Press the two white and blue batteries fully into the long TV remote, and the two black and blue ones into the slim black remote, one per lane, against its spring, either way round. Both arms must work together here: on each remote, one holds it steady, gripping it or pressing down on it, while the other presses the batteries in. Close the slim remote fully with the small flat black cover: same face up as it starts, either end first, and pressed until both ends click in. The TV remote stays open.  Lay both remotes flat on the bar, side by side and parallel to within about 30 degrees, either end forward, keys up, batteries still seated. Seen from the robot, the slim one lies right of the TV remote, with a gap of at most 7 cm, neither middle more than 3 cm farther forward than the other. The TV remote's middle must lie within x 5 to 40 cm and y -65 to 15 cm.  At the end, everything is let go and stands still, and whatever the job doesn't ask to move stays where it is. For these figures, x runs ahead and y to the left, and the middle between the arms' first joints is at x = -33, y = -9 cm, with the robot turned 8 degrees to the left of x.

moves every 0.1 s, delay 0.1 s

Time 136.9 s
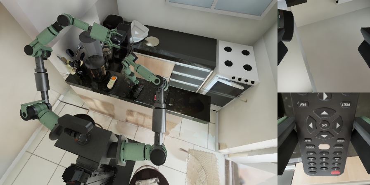C560 R487749424512597522411500545048e536656355 L473646436589546496520470593064e335638407

R501514500e501507503
R500503500
hold
hold
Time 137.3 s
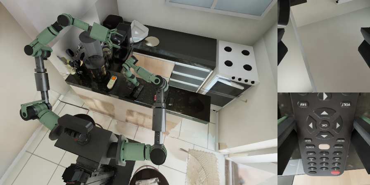C560 R489755424512597522411501545048e537659357 L473646436589546496520470593064e335638407

hold
R500501500
R500502500
R500503500
R500503500
R500502500
R500502500
R500503500
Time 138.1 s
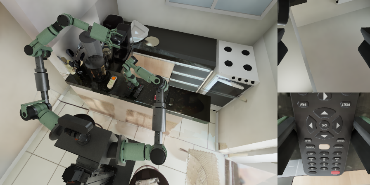C560 R488756424512597522411501545048e537659357 L473646436589546496520470593064e335638407

R500503500
R500502500
R500502500
R500502500
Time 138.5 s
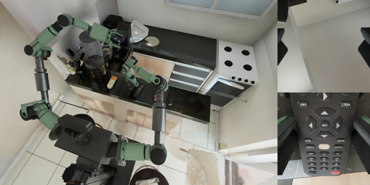C560 R488757424512597522411500545048e537660357 L473646436589546496520470593064e335638407

R500502500
R501502500
R500503500
R500503500
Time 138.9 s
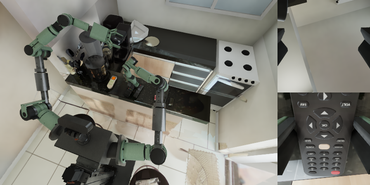C560 R488758424512597522411500545048e537660357 L473646436589546496520470593064e335638407

R500502500
R500502500
R500500500
R500500500
hold
R500499500
R500498500
hold
R500500500500500500515
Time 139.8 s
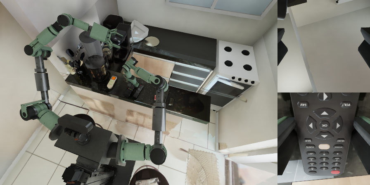C560 R488758424512597522411500545048e537660358 L473646436589546496520470593064e335638407

R500500500500500500515
R500500500500500500513
hold
hold
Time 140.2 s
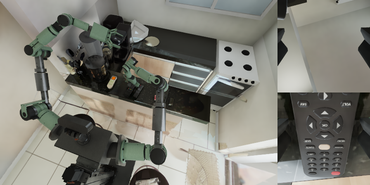C560 R488758424512597522411500545061e537660357 L473646436589546496520470593064e335638407

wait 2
R500491499
R500483499
R500480500
R500479500
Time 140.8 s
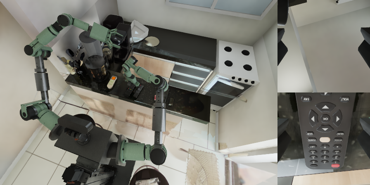C560 R488754424512597523411501545061e537658356 L473646436589546496520470593064e335638407

R505466492
R509454484
R506471490
R501493498
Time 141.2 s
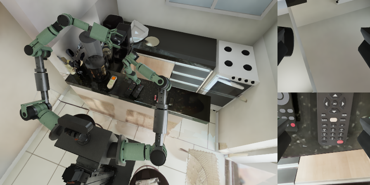C560 R490740420512597522411501545061e539651353 L473646436589546496520470593064e335638407

hold
hold
hold
hold
